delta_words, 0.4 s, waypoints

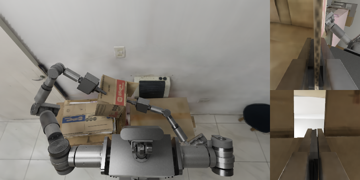R -68 1050 526, -95 -6 30, -6 100 2, 0. L -212 861 489, 79 56 -26, 57 -82 0, 2. Camera 1438, -1 86 51, 100 2 0

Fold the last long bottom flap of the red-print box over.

R right 80 down 27 away 69 tipaway 0 L right 0 close 2
